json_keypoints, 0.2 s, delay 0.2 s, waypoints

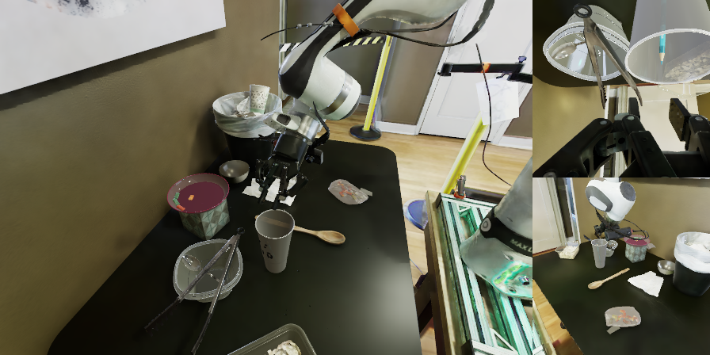R 537 135 229, 15 71 -69, -98 18 -4, 34. Camera 359 558 645, 32 -74 -60, -93 -38 -2
{"arm": {"points": [519.1, 50.2, 311.9, 564.0, 130.1, 229.9, 510.8, 139.6, 227.9]}}

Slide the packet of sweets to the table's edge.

{"arm": {"points": [496.7, 12.4, 341.2, 557.8, 88.9, 257.3, 464.6, 104.8, 257.2]}}
